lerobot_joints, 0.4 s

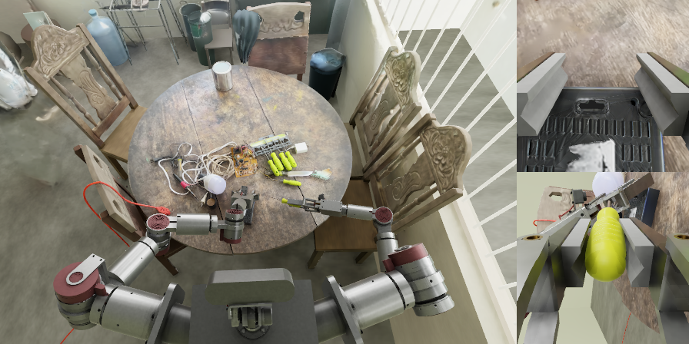R joints 102 -72 -73 -78 92 77 -3, 403 -164 140, 30 92 -23, 11 -28 -95, 21. L joints 23 101 3 -58 -28 71 -90, 518 20 28, 63 -11 -77, -17 -98 0, 50. Camera -112 -18 1276, 51 -1 -86, -5 -100 -1
{"right_j1.pos": 101.7, "right_j2.pos": -72.5, "right_j3.pos": -72.7, "right_j4.pos": -78.0, "right_j5.pos": 92.1, "right_j6.pos": 77.0, "right_j7.pos": -2.5, "right_grip.pos": 26, "left_j1.pos": 23.4, "left_j2.pos": 101.4, "left_j3.pos": 2.8, "left_j4.pos": -57.6, "left_j5.pos": -28.4, "left_j6.pos": 70.7, "left_j7.pos": -90.1, "left_grip.pos": 60}

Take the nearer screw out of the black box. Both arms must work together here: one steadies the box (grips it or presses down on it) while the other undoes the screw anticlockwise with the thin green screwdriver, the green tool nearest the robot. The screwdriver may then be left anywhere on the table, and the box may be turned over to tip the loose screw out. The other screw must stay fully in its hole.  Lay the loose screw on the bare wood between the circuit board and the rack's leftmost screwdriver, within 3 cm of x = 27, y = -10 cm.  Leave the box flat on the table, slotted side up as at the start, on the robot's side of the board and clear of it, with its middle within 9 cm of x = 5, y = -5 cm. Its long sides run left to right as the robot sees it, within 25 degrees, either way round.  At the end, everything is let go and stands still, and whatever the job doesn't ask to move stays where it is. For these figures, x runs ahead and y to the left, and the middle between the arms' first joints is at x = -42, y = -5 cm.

{"right_j1.pos": 100.0, "right_j2.pos": -72.2, "right_j3.pos": -71.8, "right_j4.pos": -82.1, "right_j5.pos": 91.8, "right_j6.pos": 78.2, "right_j7.pos": 13.1, "right_grip.pos": 0, "left_j1.pos": 24.6, "left_j2.pos": 100.1, "left_j3.pos": 2.8, "left_j4.pos": -63.1, "left_j5.pos": -26.4, "left_j6.pos": 73.8, "left_j7.pos": -91.8, "left_grip.pos": 60}
